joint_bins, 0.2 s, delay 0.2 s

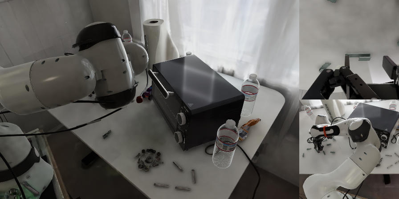R joints -28 80 67 -114 -51 124 -86, 328 415 19, -51 29 -81, -48 -87 0, 60. Camera 190 -541 647, 35 70 -62, 86 -51 -9

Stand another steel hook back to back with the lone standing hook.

128 127 128 128 129 129 128 175
